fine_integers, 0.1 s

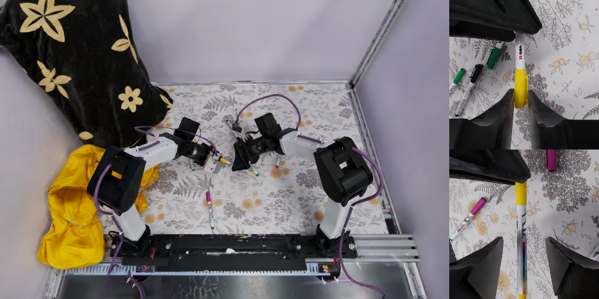R 287 -18 75, 1 79 -61, 77 -40 -50, 46. L 305 48 80, -3 -80 -61, -76 41 -50, 13. Camera -170 11 972, 50 2 -87, 0 -100 -2
28652,-1788,7501,-20657,-9550,-4858,4628,30500,4792,7958,10273,-22863,11123,1326

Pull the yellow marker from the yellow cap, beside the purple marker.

28835,-1790,7697,-20636,-9602,-4944,188,30592,4844,7901,10343,-22897,11129,0
